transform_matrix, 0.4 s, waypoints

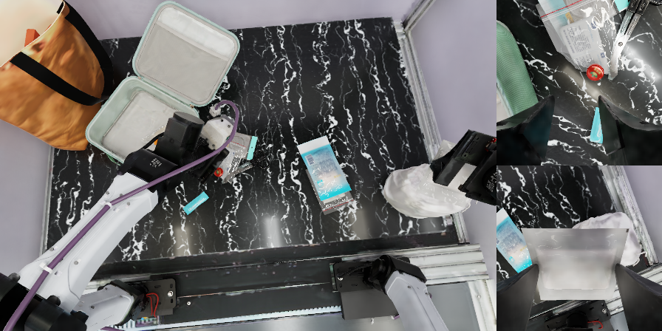R 215 -403 272, 61 -26 -75, -40 -92 0, 85. L 323 100 100, 36 -35 -86, -74 -67 -3, 49. Camera 146 3 768, 22 -2 -97, -9 -100 0
right matrix: 0.687 -0.396 0.609 0.215 -0.297 -0.918 -0.263 -0.403 0.664 0.000 -0.748 0.272; gripper: 0.085
left matrix: 0.572 -0.737 0.359 0.323 -0.650 -0.675 -0.351 0.100 0.501 -0.033 -0.865 0.100; gripper: 0.049

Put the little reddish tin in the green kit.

right matrix: 0.687 -0.396 0.609 0.215 -0.297 -0.918 -0.263 -0.403 0.663 0.000 -0.748 0.272; gripper: 0.079
left matrix: 0.574 -0.777 0.258 0.314 -0.699 -0.629 -0.340 0.083 0.427 0.015 -0.904 0.075; gripper: 0.050
